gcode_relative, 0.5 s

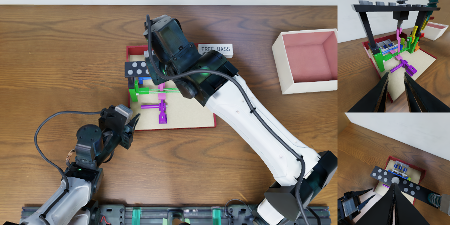R 373 42 292, 60 27 -75, 43 -90 2, 0. L 286 129 115, 78 -51 -35, -54 -84 3, 31. Camera 24 27 900, 32 0 -95, 0 -100 0

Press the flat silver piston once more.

T1 G91 G1 X1.2 Y0.6 Z-35.4 A0.1 B-0.2 C-0.3 S0.0
T2 G91 G1 X0.0 Y0.0 Z0.0 A0.0 B0.0 C0.0 S31.2
